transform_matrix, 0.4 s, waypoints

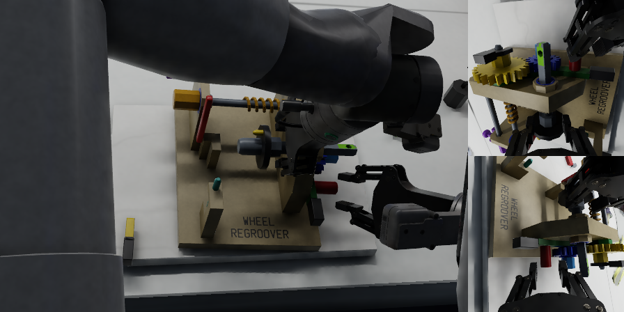R 394 -121 94, 58 61 -54, 71 -4 71, 30. L 434 -33 138, 40 2 -91, -91 5 -40, 38. Camera 2 203 750, 55 -23 -81, -12 -97 19
right matrix: -0.413 0.706 0.575 0.394 0.790 -0.037 0.612 -0.121 0.453 0.707 -0.543 0.094; gripper: 0.030
left matrix: -0.034 -0.914 0.403 0.434 -0.999 0.046 0.021 -0.033 -0.038 -0.402 -0.915 0.138; gripper: 0.038

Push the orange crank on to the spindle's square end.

right matrix: -0.285 0.835 0.471 0.384 0.846 -0.011 0.533 -0.190 0.451 0.550 -0.703 0.119; gripper: 0.031
left matrix: -0.332 -0.731 0.596 0.451 -0.895 0.044 -0.443 -0.035 0.297 -0.681 -0.669 0.187; gripper: 0.039
